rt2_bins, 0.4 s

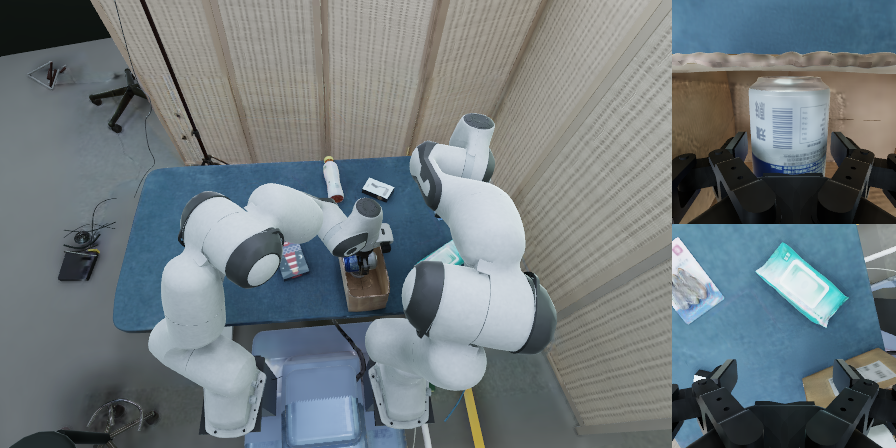R 424 -390 304, 0 1 -100, -95 31 0, 85. L 349 -153 78, 0 0 -100, -99 -12 0, 74. Camera -197 -32 1198, 53 -4 -85, -4 -100 1

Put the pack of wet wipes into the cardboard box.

0 121 103 88 155 135 177 0 128 128 187 128 128 128 33
